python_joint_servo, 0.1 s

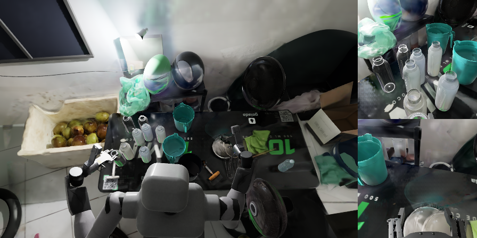R joints -6 16 24 -116 -12 53 49, 468 -325 243, 79 20 -58, 26 -96 1, 70. L joints 42 30 -47 -117 -17 24 -63, 318 379 247, 70 -44 -56, -55 -83 -4, 37. Camera -93 -30 1448, 48 2 -87, 4 -100 0
right.servo_j([-0.103, 0.275, 0.426, -2.031, -0.208, 0.923, 0.863])
right.gripper.move(0.070)
left.servo_j([0.730, 0.519, -0.818, -2.044, -0.305, 0.415, -1.098])
left.gripper.move(0.037)

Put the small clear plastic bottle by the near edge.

left.servo_j([0.914, 0.520, -0.833, -2.162, -0.351, 0.281, -1.203])
left.gripper.move(0.000)
